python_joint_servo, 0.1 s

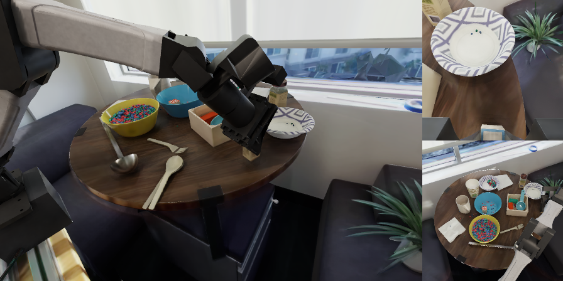R joints -44 138 119 -35 -21 -29, 445 -368 40, 64 -11 -76, -15 -99 2, 27. Camera 137 -587 335, 54 62 -58, 70 -70 -10
arm.servo_j([-0.764, 2.414, 2.079, -0.618, -0.372, -0.501])
arm.gripper.move(0.027)

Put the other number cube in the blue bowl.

arm.servo_j([-0.663, 2.196, 2.048, -0.559, -0.301, -0.402])
arm.gripper.move(0.000)
